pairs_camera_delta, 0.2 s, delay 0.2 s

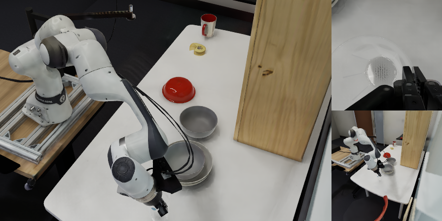R -9 328 1449, 31 49 81, 46 67 -58, 5. Camera 1406, 0 -71 -70

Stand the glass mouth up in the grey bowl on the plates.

position x=+35 y=-110 z=-1 rotation rx=+0.1 ry=-0.3 rz=+0.6 grip=-5
